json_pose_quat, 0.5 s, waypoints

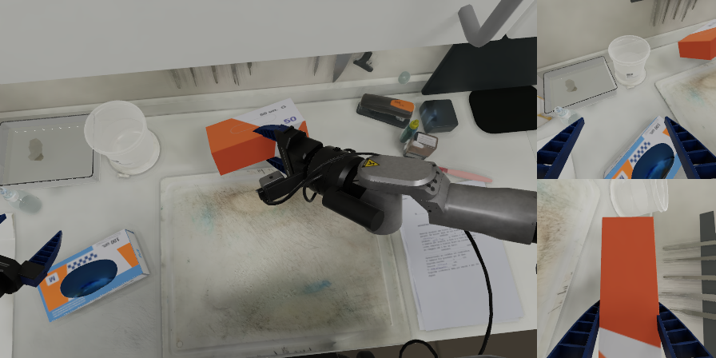R 499 5 123, 59 62 -52, 53 20 83, 57. L 339 421 215, 74 -31 -59, -37 -93 1, 102. Camera 168 30 869, 32 -3 -95, -10 -99 0
{"right": {"position": [0.499, 0.005, 0.123], "rotation": [0.122, 0.421, 0.764, 0.474], "gripper": 0.057}, "left": {"position": [0.339, 0.421, 0.215], "rotation": [0.091, 0.877, -0.167, 0.442], "gripper": 0.102}}

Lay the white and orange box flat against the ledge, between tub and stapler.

{"right": {"position": [0.542, -0.005, 0.086], "rotation": [0.164, 0.504, 0.689, 0.494], "gripper": 0.019}}
